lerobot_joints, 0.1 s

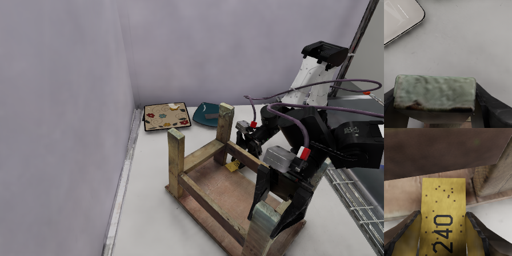R joints 29 103 35 44 2 1, 385 -92 40, 81 43 -39, 46 -89 -1, 37. L joints -26 95 78 -23 -60 -34, 432 247 229, 73 61 -32, 63 -77 -2, 48. Camera 583 472 644, -5 -79 -61, -100 6 0
{"right_j1.pos": 29.2, "right_j2.pos": 103.0, "right_j3.pos": 35.4, "right_j4.pos": 44.2, "right_j5.pos": 1.8, "right_j6.pos": 1.5, "right_grip.pos": 43, "left_j1.pos": -26.2, "left_j2.pos": 95.0, "left_j3.pos": 78.1, "left_j4.pos": -22.5, "left_j5.pos": -60.3, "left_j6.pos": -33.6, "left_grip.pos": 56}

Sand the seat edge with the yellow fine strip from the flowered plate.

{"right_j1.pos": 28.8, "right_j2.pos": 103.1, "right_j3.pos": 35.4, "right_j4.pos": 39.2, "right_j5.pos": 1.3, "right_j6.pos": 4.3, "right_grip.pos": 0, "left_j1.pos": -26.2, "left_j2.pos": 95.0, "left_j3.pos": 78.1, "left_j4.pos": -22.5, "left_j5.pos": -60.3, "left_j6.pos": -33.6, "left_grip.pos": 6}
